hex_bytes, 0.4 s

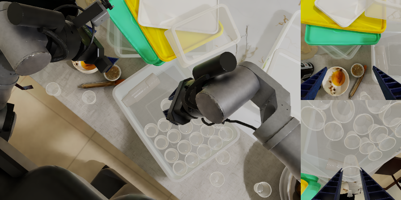R 51 716 148, -28 96 8, -37 -3 -93, 39. L -125 655 306, 44 82 36, 62 2 -79, 103. Camera 821, 0 97 22, 100 0 0

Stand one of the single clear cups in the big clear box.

7C480C87A8337FF8C0A6D800800800800800800000
